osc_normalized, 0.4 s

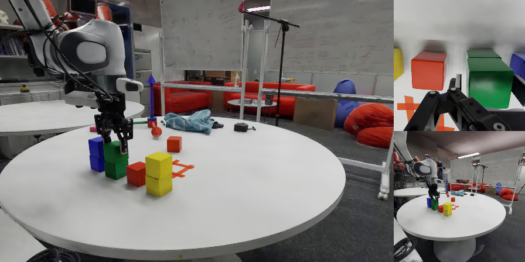R 422 1 83, -1 0 -100, -5 100 0, 64. Camera 14 -579 322, 79 56 -26, 58 -81 0

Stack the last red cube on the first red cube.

[0.287, 0.007, 0.193, 0.001, 0.000, 0.080, -0.54]
